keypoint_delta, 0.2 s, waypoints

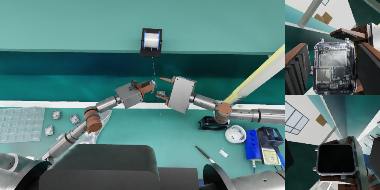R 87 747 369, -84 26 47, -22 64 -73, 72. L 28 734 370, 89 1 45, 35 -66 -67, 40. Camera 953, 0 92 40, 100 0 0

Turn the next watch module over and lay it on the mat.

R486506504498499495500494503 L497499502497507508504492493
